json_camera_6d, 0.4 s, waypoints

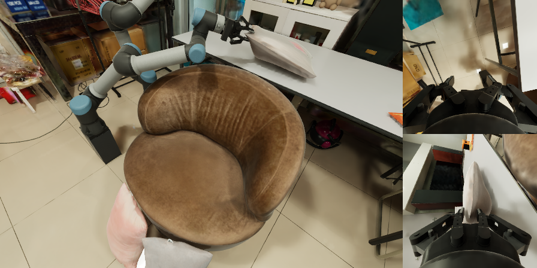R 248 -515 901, 95 13 30, -30 69 65, 30. L -245 -925 1330, -7 66 74, 54 65 -53, 85. Camera 1229, 6 -67 -74
{"right": {"position": [0.248, -0.515, 0.901], "rotation": [0.120, 0.708, -0.696, -0.303, 0.694, 0.653], "gripper": 0.030}, "left": {"position": [-0.245, -0.925, 1.330], "rotation": [0.839, -0.364, 0.405, 0.540, 0.653, -0.531], "gripper": 0.085}}

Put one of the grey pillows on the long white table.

{"right": {"position": [0.252, -0.513, 0.907], "rotation": [0.113, 0.706, -0.699, -0.294, 0.696, 0.655], "gripper": 0.000}, "left": {"position": [-0.245, -0.925, 1.330], "rotation": [0.839, -0.364, 0.405, 0.540, 0.653, -0.531], "gripper": 0.085}}
